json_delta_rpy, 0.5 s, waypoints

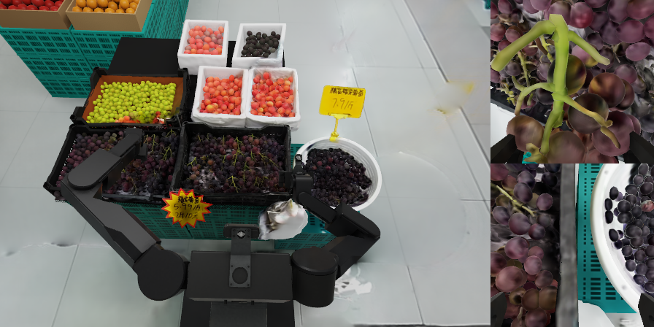R 444 -226 136, 56 0 -83, 0 -100 -1, 99. L 492 487 162, -13 33 -94, 12 -93 -34, 70. Camera -103 1 1181, 51 -1 -86, 2 -100 2

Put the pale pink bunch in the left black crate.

{"right": {"position": {"x": 0.0, "y": 0.1, "z": 0.0}, "rotation": {"roll": 0.0, "pitch": 0.0, "yaw": -0.1}}, "left": {"position": {"x": 2.6, "y": 1.5, "z": -24.9}, "rotation": {"roll": -0.6, "pitch": -0.7, "yaw": 0.8}, "grip": 0.68}}
